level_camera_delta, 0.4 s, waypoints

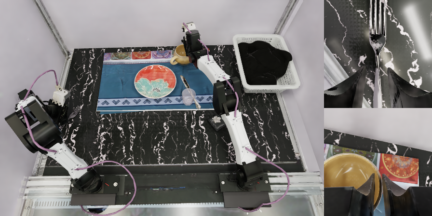R 131 891 882, -3 46 89, 97 -21 14, 9. L -490 945 493, 25 86 45, 89 -2 -46, 31. Camera 982, -2 87 50, 100 3 0

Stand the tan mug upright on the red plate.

R497445495508499502491 L501510498501500500499
